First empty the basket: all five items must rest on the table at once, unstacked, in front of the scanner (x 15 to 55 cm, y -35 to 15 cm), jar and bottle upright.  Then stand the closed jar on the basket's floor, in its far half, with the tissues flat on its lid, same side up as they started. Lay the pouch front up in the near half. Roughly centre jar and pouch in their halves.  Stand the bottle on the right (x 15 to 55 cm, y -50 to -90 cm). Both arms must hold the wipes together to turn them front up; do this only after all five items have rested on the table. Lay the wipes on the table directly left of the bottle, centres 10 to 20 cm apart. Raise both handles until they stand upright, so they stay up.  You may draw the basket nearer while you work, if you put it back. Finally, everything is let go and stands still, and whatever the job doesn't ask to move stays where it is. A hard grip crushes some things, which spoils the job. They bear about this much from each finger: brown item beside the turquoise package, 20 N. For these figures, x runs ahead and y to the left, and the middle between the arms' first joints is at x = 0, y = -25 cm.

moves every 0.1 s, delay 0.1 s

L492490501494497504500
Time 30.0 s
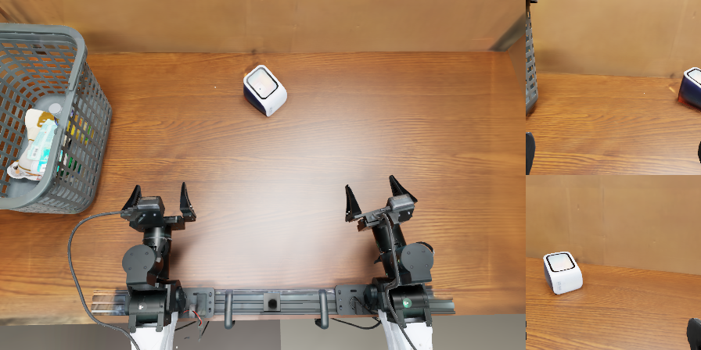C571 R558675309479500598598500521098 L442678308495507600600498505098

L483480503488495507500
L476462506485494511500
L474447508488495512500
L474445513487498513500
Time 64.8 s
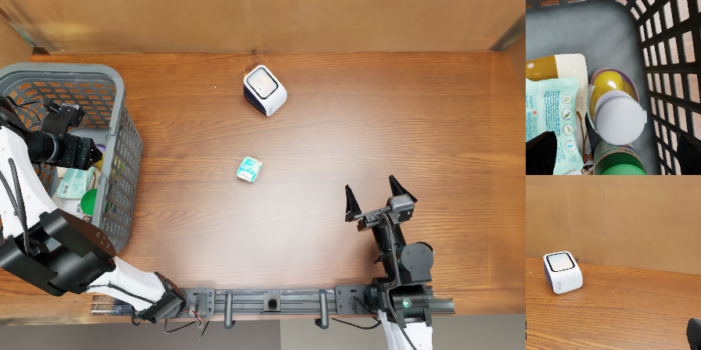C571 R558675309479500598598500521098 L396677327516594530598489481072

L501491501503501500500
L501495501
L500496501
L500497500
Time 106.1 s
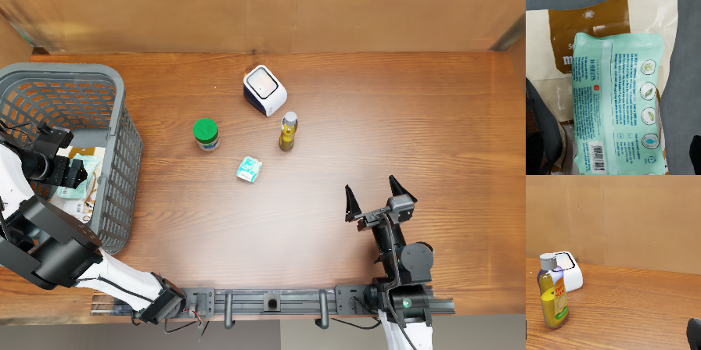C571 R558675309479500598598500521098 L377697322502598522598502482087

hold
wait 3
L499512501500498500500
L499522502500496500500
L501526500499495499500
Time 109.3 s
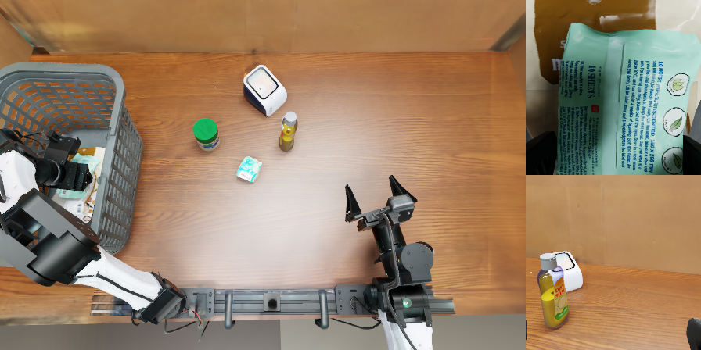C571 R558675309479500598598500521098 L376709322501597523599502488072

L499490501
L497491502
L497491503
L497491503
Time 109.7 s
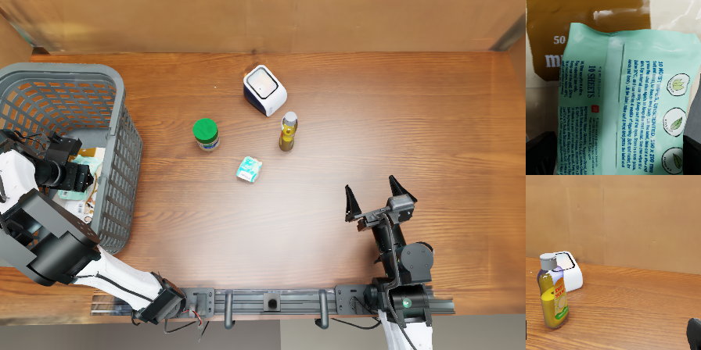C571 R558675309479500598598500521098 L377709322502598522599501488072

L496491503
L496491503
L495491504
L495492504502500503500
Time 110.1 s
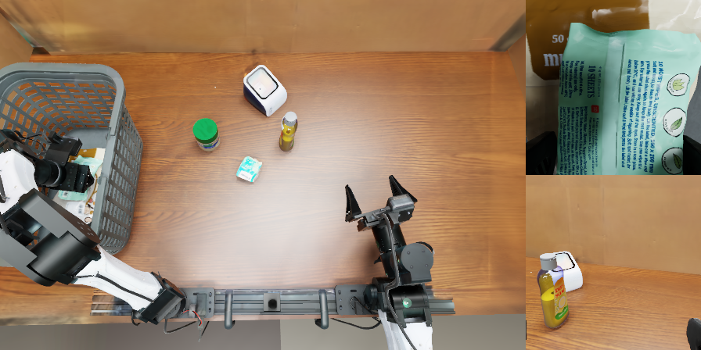C571 R558675309479500598598500521098 L377708321503598521599499488072

L495492505502500503500
L496493504
L497493504
L498495503
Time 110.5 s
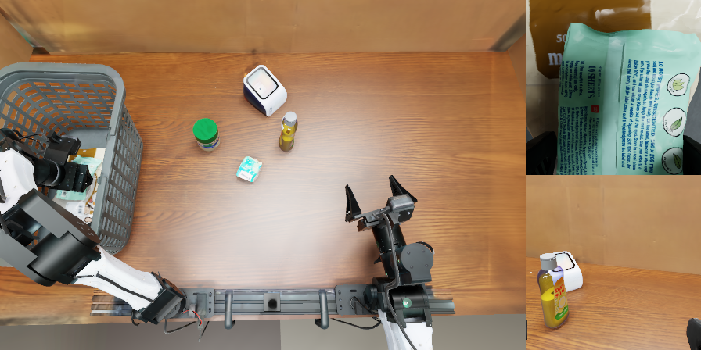C571 R558675309479500598598500521098 L376708321502598520599501488072

L499496503
L499496502
L499496502
L499497501
L499497501
L500497501
L500497501
L500498501
L500498501
L500498501
L500498501
L500498500
L500488500
L500478500
L501457500
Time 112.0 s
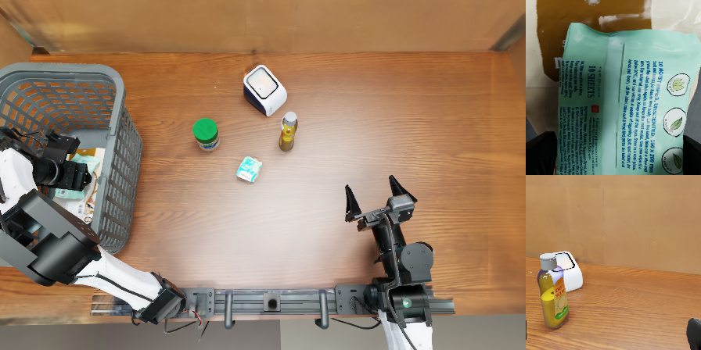C571 R558675309479500598598500521098 L376705322502598521599501488072

L503441501502500502500
L508432502504500506500
L513431503505499509500
L520434501505498510500
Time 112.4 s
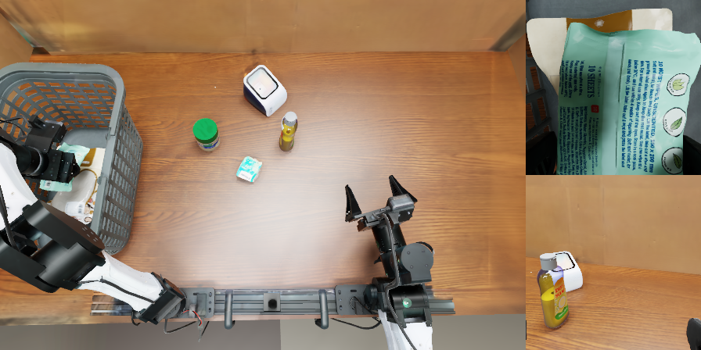C571 R558675309479500598598500521098 L379683322498597524599506486072

L522438499504497511500
L525441496505496512500
L525442496507496513500
L529444494508495512500
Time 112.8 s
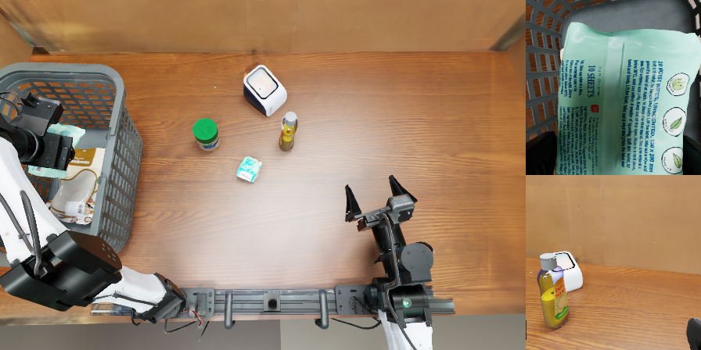C571 R558675309479500598598500521098 L387664323487594532597518487072

L531446494509495511500
L537452493510496509500
L540456493510496507500
L540471493507497503500
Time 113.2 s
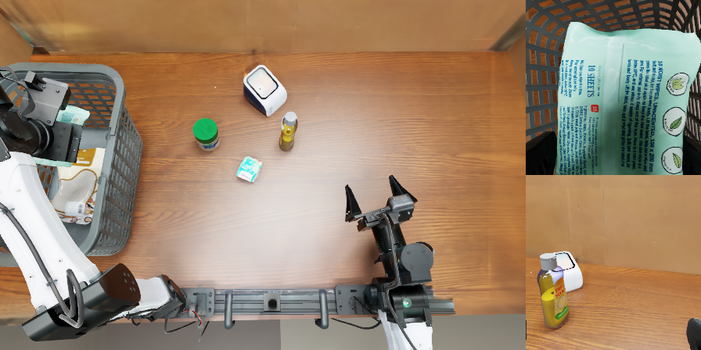C571 R558675309479500598598500521098 L401644322476586545594532489072

L537484495505497500500
L534494495503497498500
L521502496500497498500
L522512496497498497500
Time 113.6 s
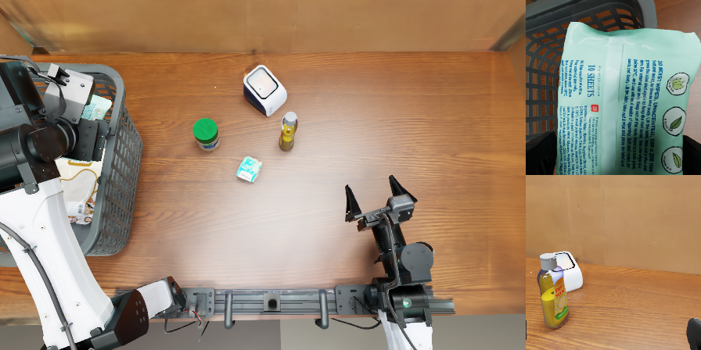C571 R558675309479500598598500521098 L417633321476579557593535490072

L527520496494499495500
L535525496493501494500
L523522497494499495500
L523524496493499495500
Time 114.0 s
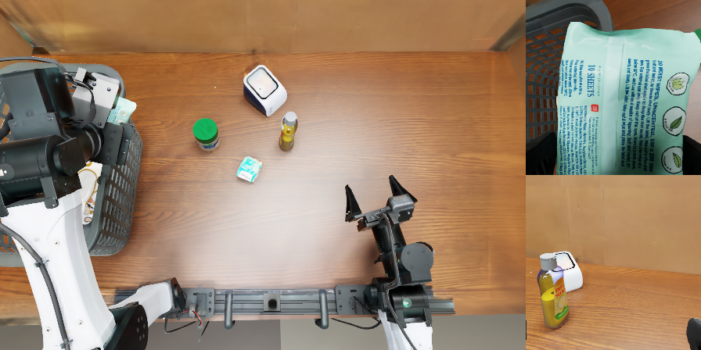C571 R558675309479500598598500521098 L429635320483580557594531484072

L526529496491499495500
L533533495490501494500
L522529496491499496500
L520530495491498497500
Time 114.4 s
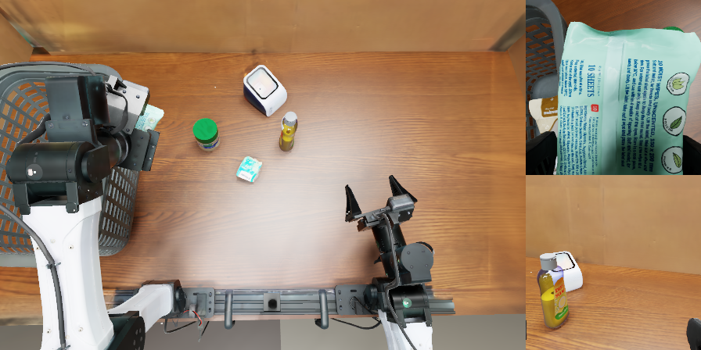C571 R558675309479500598598500521098 L440640319491583554595524478072

L523533495490499497500
L529537495489500496500
L520530497491499497500
L520531497491499498500
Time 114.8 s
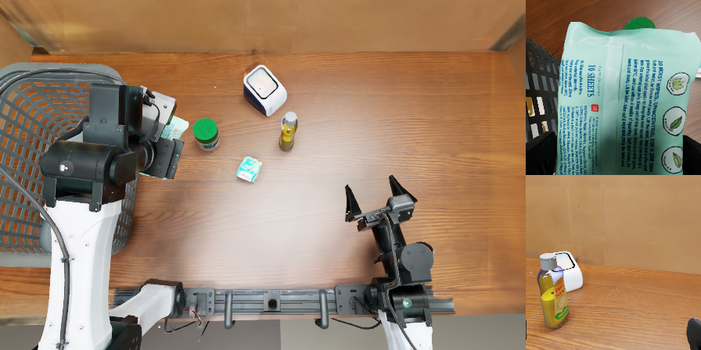C571 R558675309479500598598500521098 L450647317497587549594519473072

L523533496491499498500
L529538494489500498500
L519532496491499499500
L519533496491498500500
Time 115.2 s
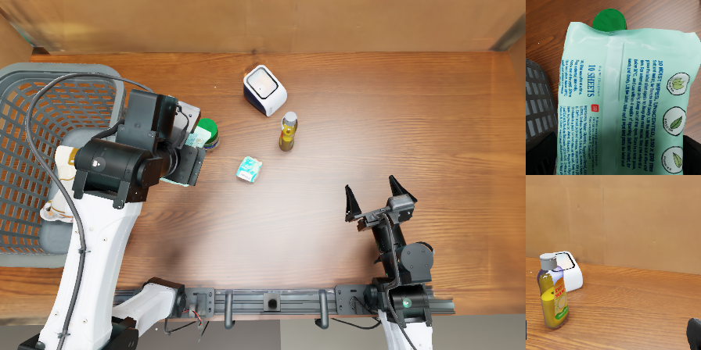C571 R558675309479500598598500521098 L459653315502590544594513468072

L522536495490499501500
L527541493489500501500
L518536496490498502500
L517538495489498503500
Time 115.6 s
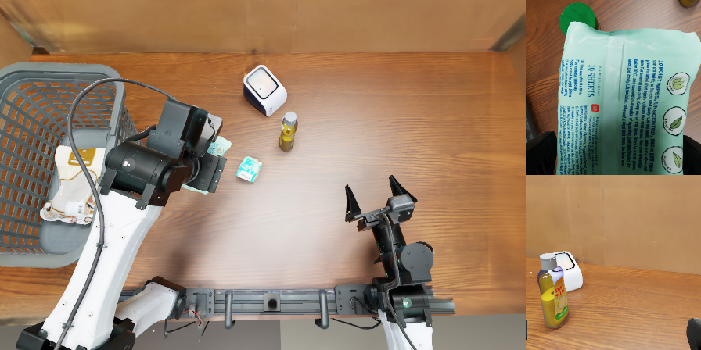C571 R558675309479500598598500521098 L468660313506592539593509464072

L521541495490498503500
L526545493489499503500
L517539494490498504500
L516539493490497504500
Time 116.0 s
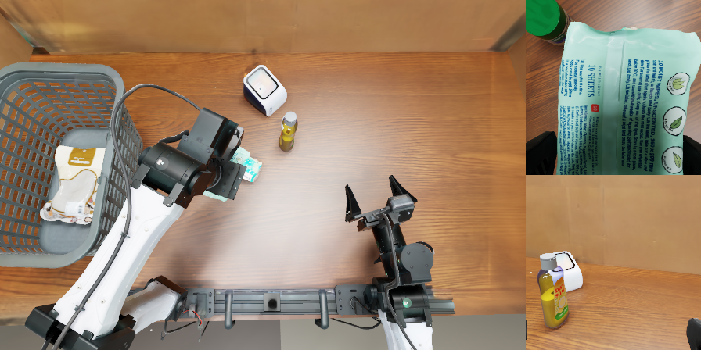C571 R558675309479500598598500521098 L478667311508594534592506461072

L519541492491498504500
L524546490490499505500
L515540491491498506500
L514540491492497506500
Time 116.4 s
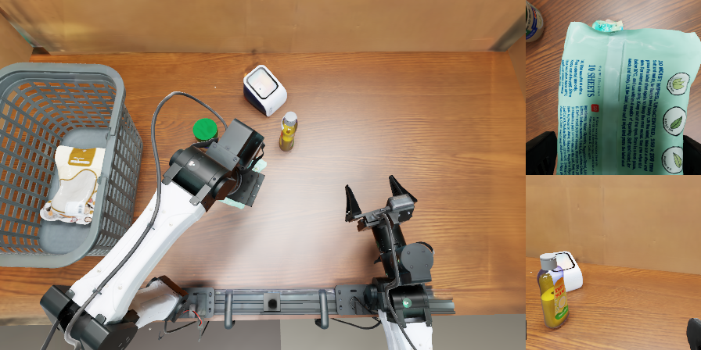C571 R558675309479500598598500521098 L487675308509595529591504458072

L516542491493497505500
L520547488493498506500
L511541490493497507500
L510542489494497507500
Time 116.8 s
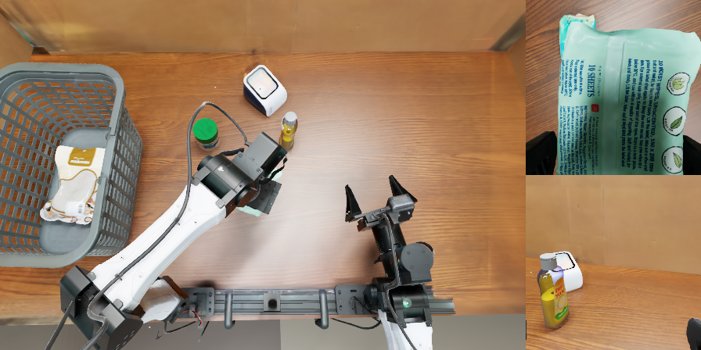C571 R558675309479500598598500521098 L495683305511596526590502457072

L512544490495497506500
L516550487494497507500
L507544489494497508500
L504545490495496507500
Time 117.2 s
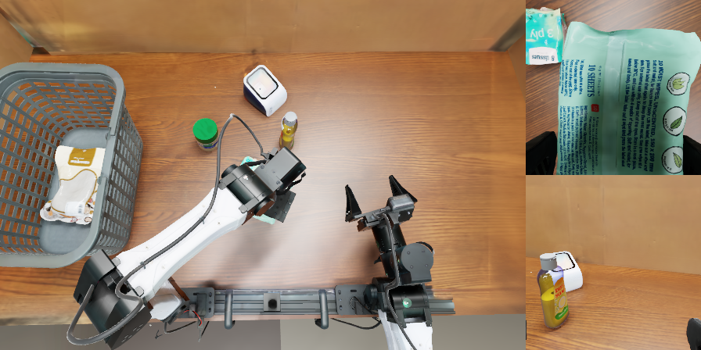C571 R558675309479500598598500521098 L503691303511596524590500456072

L505548491496496506500
L507556488496497507500
L499548488495497509500
L492547490496497509500
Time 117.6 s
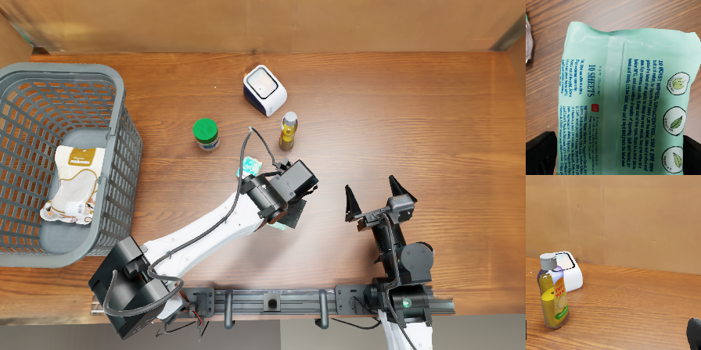C571 R558675309479500598598500521098 L509702300512597523590499456072

L489545495497497508500
L487547494497497508500
L485545493496498509500
L485535493497498509500
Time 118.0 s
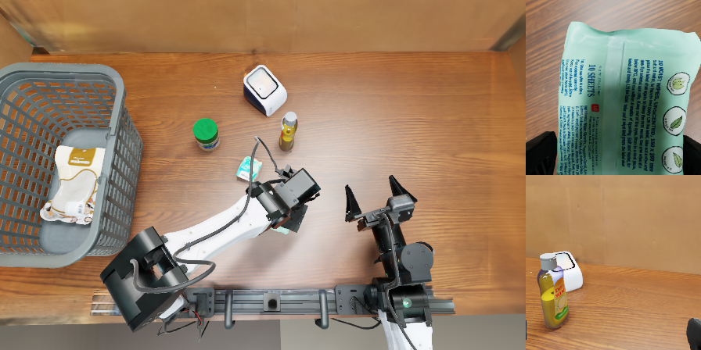C571 R558675309479500598598500521098 L511710301513596523591498458072

L485532494497498509500
L485531494498498508500
L484532494497498508500
L483530493497499509500
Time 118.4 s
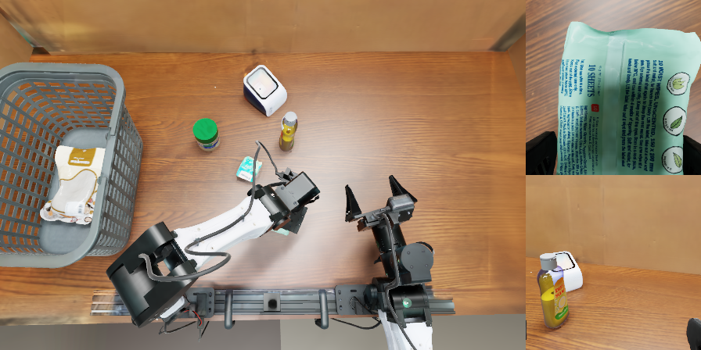C571 R558675309479500598598500521098 L511713301513596524591498458072

L484529493497499508500
L484529494497499508500
L484528493497499508500
L483527493497499509500
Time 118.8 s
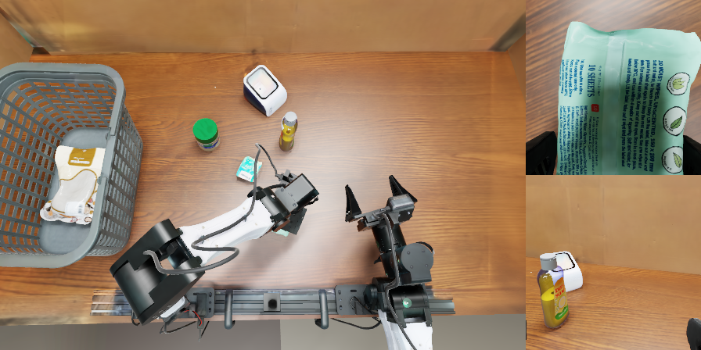C571 R558675309479500598598500521098 L511716301513596523591498458072

L483526493497499508500
L484524494497499508500
L483523493497499508500
L483521493497499508500
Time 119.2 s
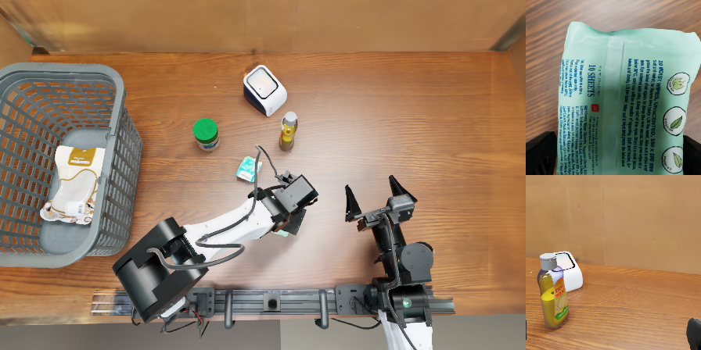C571 R558675309479500598598500521098 L511718301513596523591498458072

L484521493497499508500
L484520494497499508500
L484520494497499508500
L486516495498499507500
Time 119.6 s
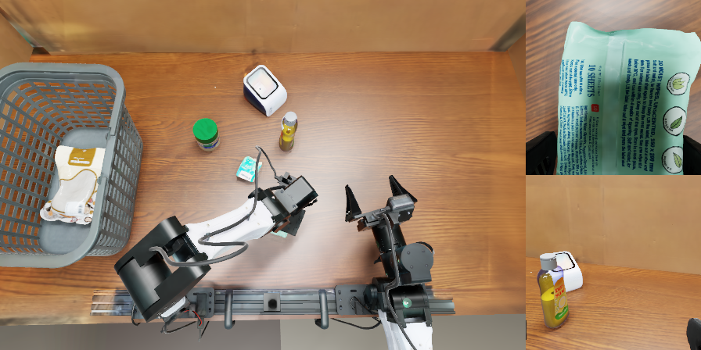C571 R558675309479500598598500521098 L509721300509597522591501458072

L491509497499499504500
L495504500
L497502500
hold
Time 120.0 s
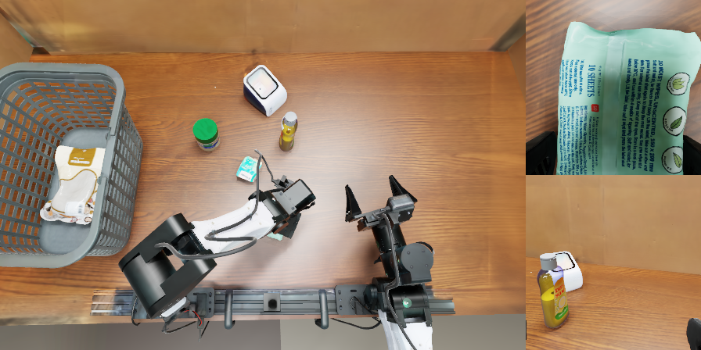C571 R558675309479500598598500521098 L507723299506598521591503458072

hold
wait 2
L500500499500500500517
L500500499500500500517
L500500500500500500509
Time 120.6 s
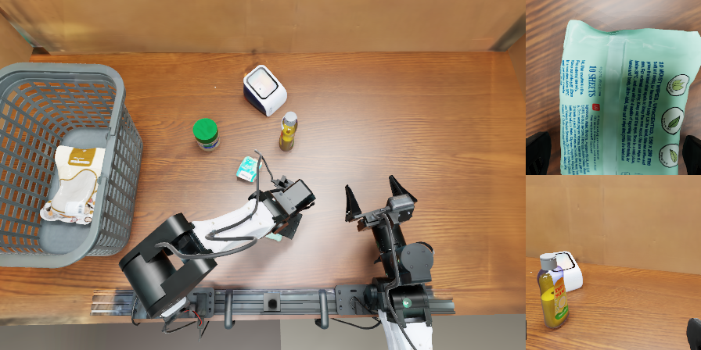C571 R558675309479500598598500521098 L507723299506598521591504459087

hold
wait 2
L499476500
L498453501
L494432511503499497500
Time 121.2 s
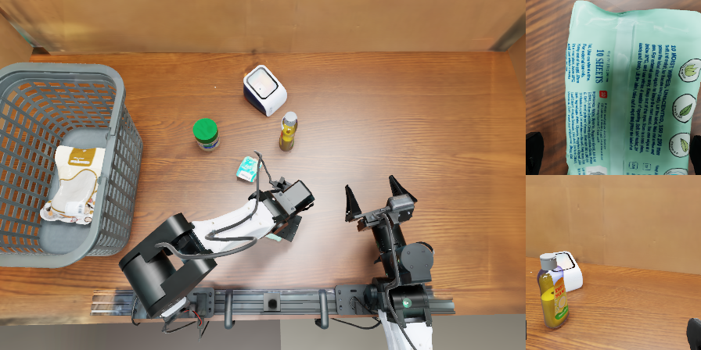C571 R558675309479500598598500521098 L502721295498599515590509458088

L496419524508498491500
L482424527509496492500
L472431526508497494500
L465436524508497495500
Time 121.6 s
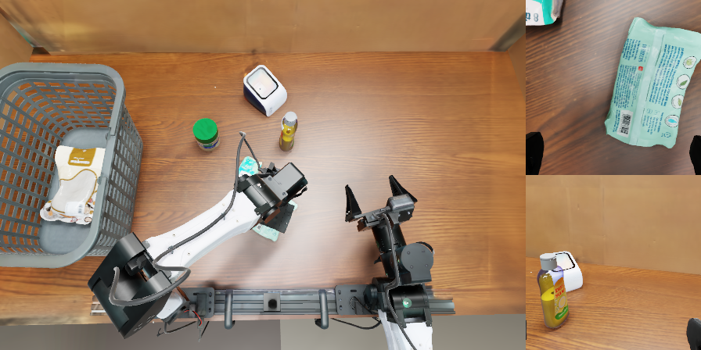C571 R558675309479500598598500521098 L495700300500598519593507465088

L463436525510497494500
L461437523512497494500
L459438521512497495500
L457439519513497497500
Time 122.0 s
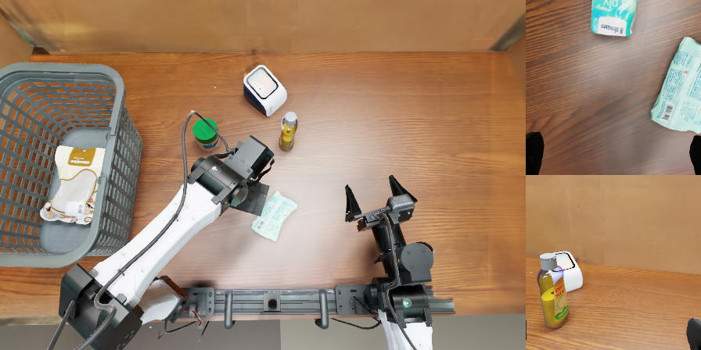C571 R558675309479500598598500521098 L480684307500597525596507474088

L455440518514496497500
L453440516515495499500
L451441514516495500500
L450442513516494501500
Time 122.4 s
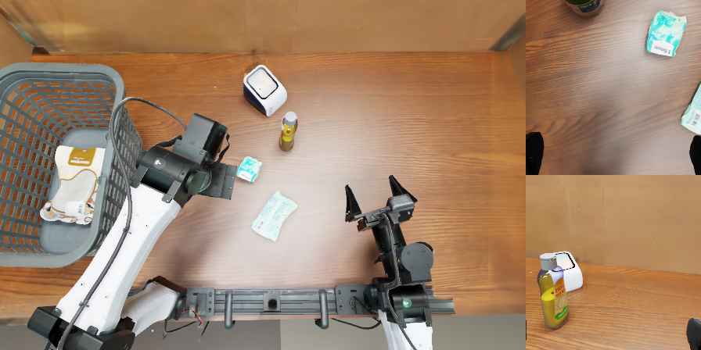C571 R558675309479500598598500521098 L463669312498594535599508485088

L447443510516493503500
L446444508516493504500
L445445505515492506500
L450453502513493506500
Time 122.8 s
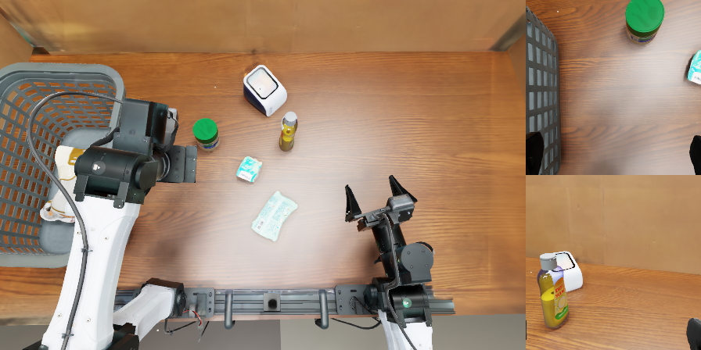C571 R558675309479500598598500521098 L444655316490588546599512500088

L456460501511494506500
L460465500509494505500
L474471500507497504500
L473476500505497503500
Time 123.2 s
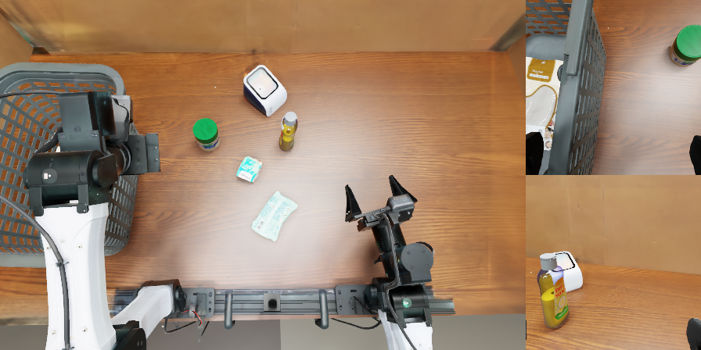C571 R558675309479500598598500521098 L430646317480584551598516512088

L468480500504496503500
L461479501504494503500
L474481501504497503500
L475484501503498502510
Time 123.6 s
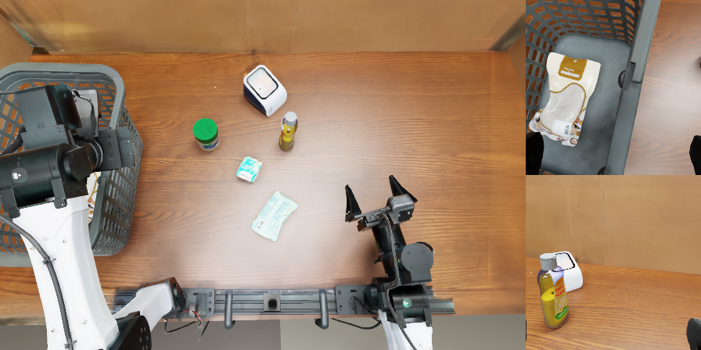C571 R558675309479500598598500521098 L418644317472583548596520522088

L470486500502498502510
L462487500502496502505
L474488501
L476494501500501501500
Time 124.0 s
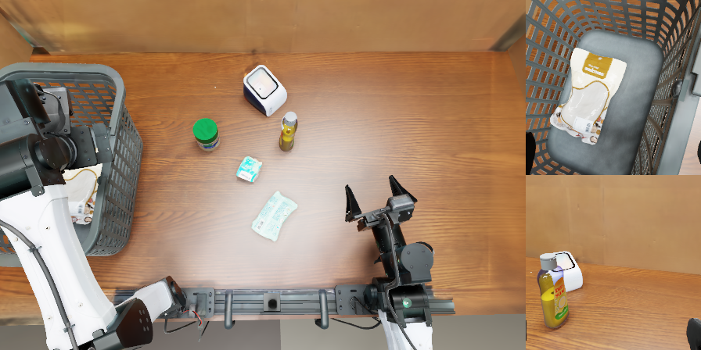C571 R558675309479500598598500521098 L406644316467584543593522529097

L472498502498502501500
L465504501496501501500
L477501502498502501500
L482505502496505500500
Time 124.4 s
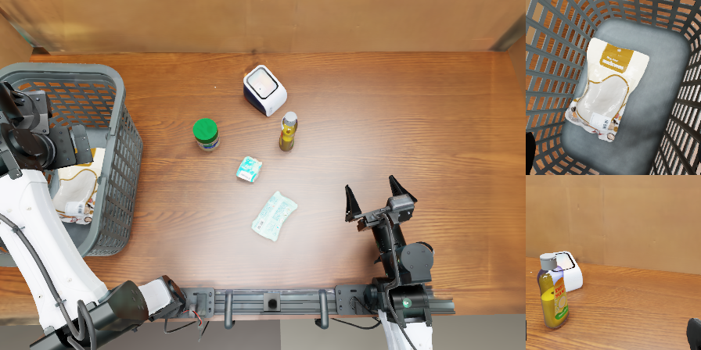C571 R558675309479500598598500521098 L396649315466587535592523531097

L482510502494507499500
L477520501491507498500
L484513501494507498500
L488515501494508497500
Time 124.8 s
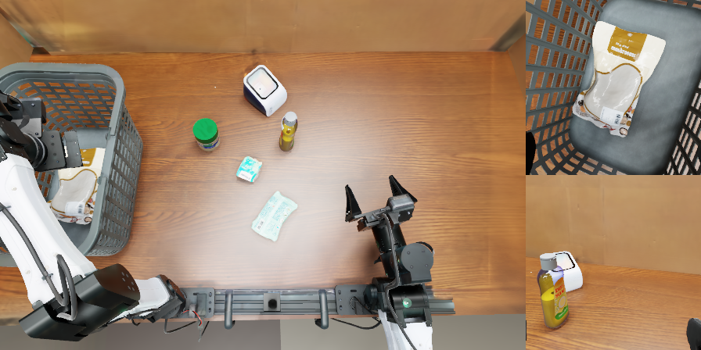C571 R558675309479500598598500521098 L389656315469591526594524525097

L490521500493509496500
L488529500490509495500
L490536499489510494500
L492541498489510493500
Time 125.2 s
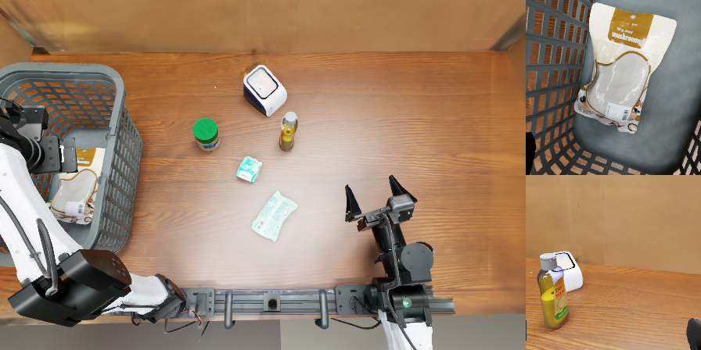C571 R558675309479500598598500521098 L385666314475595517596522517097

L492542498489511493500
L494528500493509495500
L495528500494508496500
L495530500495507496500
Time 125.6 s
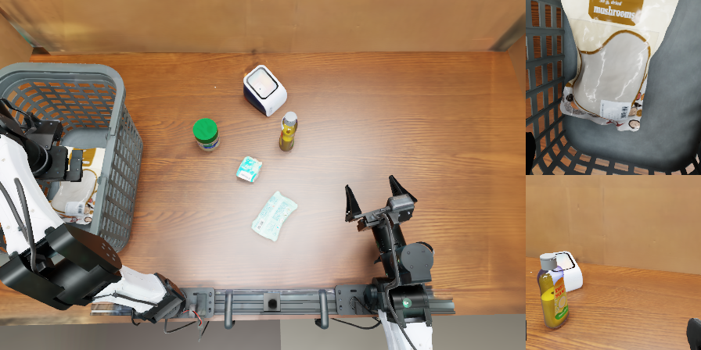C571 R558675309479500598598500521098 L383677314482598508598518508097

L495536498494507495500
L496531498495506495500
L498525498497505497500
L498520500499504499500
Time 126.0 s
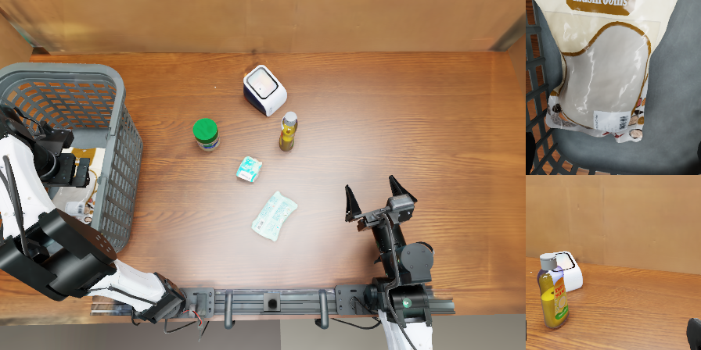C571 R558675309479500598598500521098 L382688313486599502599514501097

L499519499500503499500
L499517500
L499514499
L499511499
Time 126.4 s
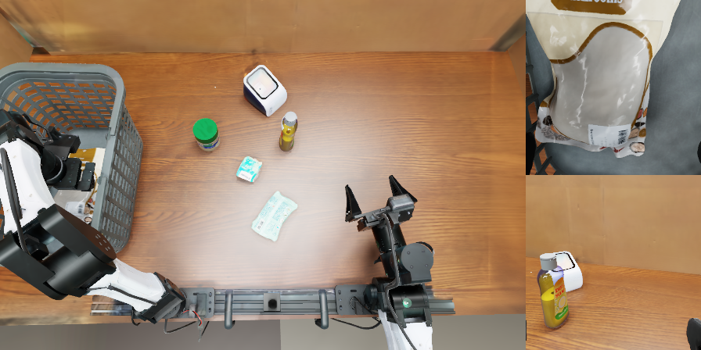C571 R558675309479500598598500521098 L382694313486599502599514500097

L499510499500501498500
L498509500
L498510500
L498510500
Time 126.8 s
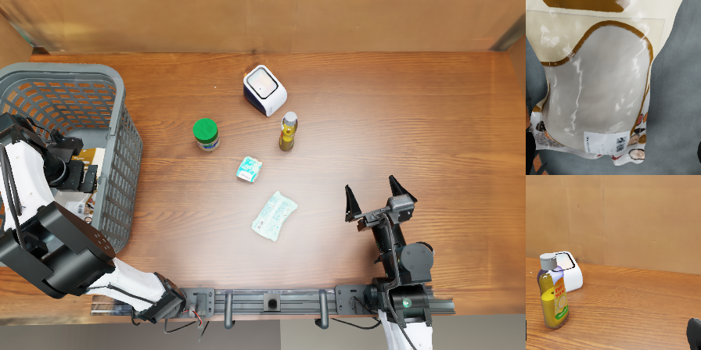C571 R558675309479500598598500521098 L382697313487599501599513500097

L499507500
L499503500
hold
L498501501
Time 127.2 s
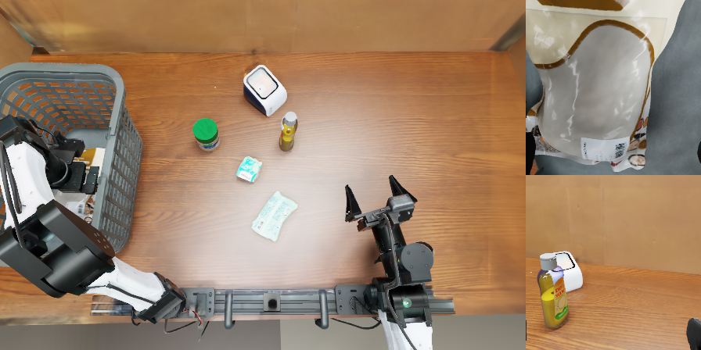C571 R558675309479500598598500521098 L382699313487599501599513499097

L498501501
hold
hold
hold
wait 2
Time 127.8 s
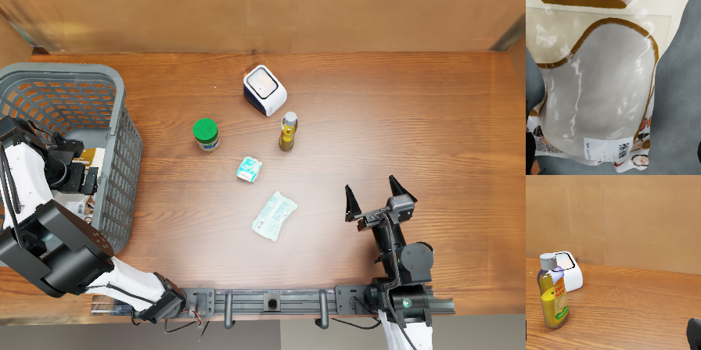C571 R558675309479500598598500521098 L381699312487599501599513499097

hold
L499508502500502500500
L498515502500503500500
L499520500499503499500
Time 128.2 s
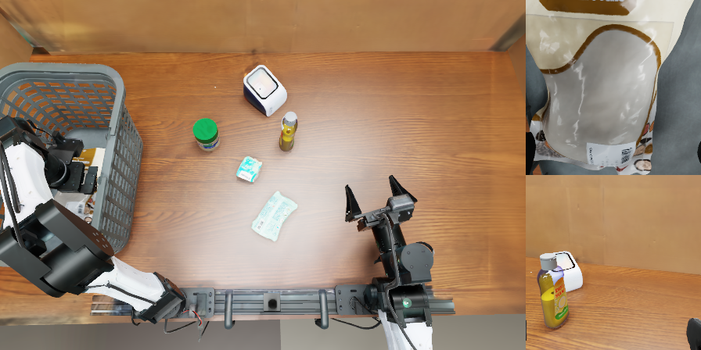C571 R558675309479500598598500521098 L380700314487599502599513498097

L500518498498503498500
L500514499499503499500
L501510499
L502509498
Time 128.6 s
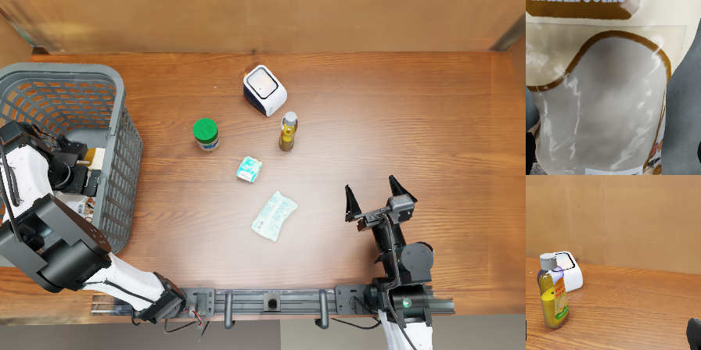C571 R558675309479500598598500521098 L380706314487599502599513495097

L502509498
L502510498
L502511498
L502509498
